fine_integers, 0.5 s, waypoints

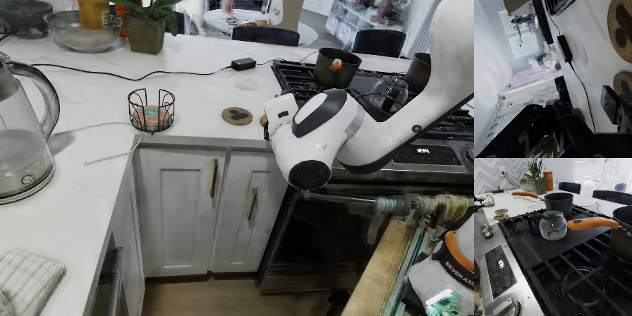R 549 19 109, 68 -72 -15, 10 30 -95, 36. Camera 209 635 461, 45 -64 -62, -74 -66 14
54935,1860,10904,-4673,19384,-14856,3577

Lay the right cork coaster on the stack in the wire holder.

56602,-2284,9512,2691,22736,-11398,3537
